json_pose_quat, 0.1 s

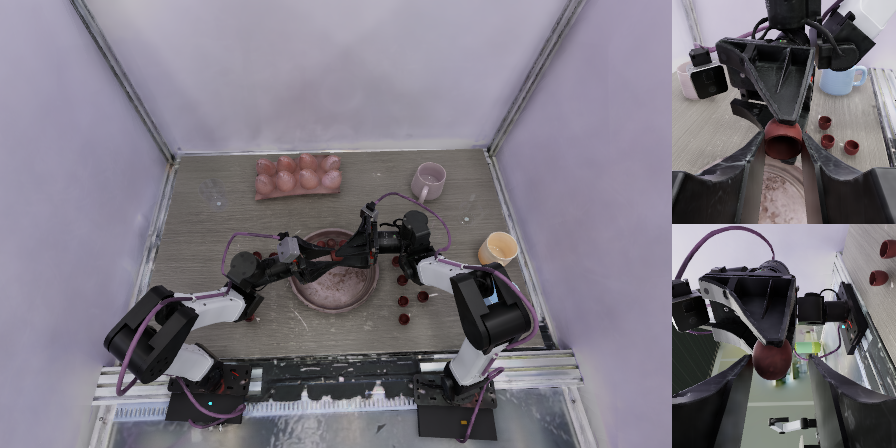R 267 -10 214, -5 100 -2, -1 -2 -100, 47. L 259 11 223, 31 -93 18, -95 -31 0, 29. Camera -105 -13 1002, 50 2 -86, 5 -100 0
{"right": {"position": [0.267, -0.010, 0.214], "rotation": [0.701, -0.713, -0.015, 0.021], "gripper": 0.047}, "left": {"position": [0.259, 0.011, 0.223], "rotation": [0.449, 0.521, -0.376, 0.621], "gripper": 0.029}}

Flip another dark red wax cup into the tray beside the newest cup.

{"right": {"position": [0.269, -0.010, 0.217], "rotation": [0.704, -0.710, -0.020, 0.016], "gripper": 0.048}, "left": {"position": [0.259, 0.011, 0.224], "rotation": [0.449, 0.520, -0.376, 0.622], "gripper": 0.023}}
